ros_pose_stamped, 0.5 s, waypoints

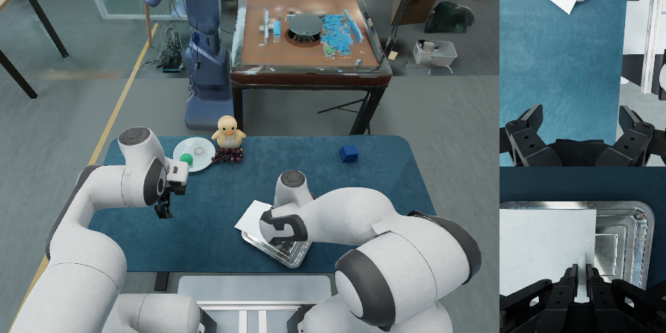R 326 -126 99, -3 0 -100, -56 -83 2, 9. L 331 246 300, -1 -2 -100, -100 2 1, 85. Camera -84 -7 1121, 55 0 -83, -1 -100 -1
right_pose: {position: {x: 0.3264, y: -0.1262, z: 0.0993}, orientation: {x: 0.956, y: -0.292, z: -0.014, w: 0.005}}
right_gripper: {position: 0.0089}
left_pose: {position: {x: 0.3307, y: 0.2455, z: 0.3005}, orientation: {x: 0.700, y: -0.714, z: 0.001, w: 0.010}}
left_gripper: {position: 0.0849}

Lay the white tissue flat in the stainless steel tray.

right_pose: {position: {x: 0.2823, y: -0.1856, z: 0.0347}, orientation: {x: 0.957, y: -0.289, z: 0.002, w: -0.002}}
right_gripper: {position: 0.0000}
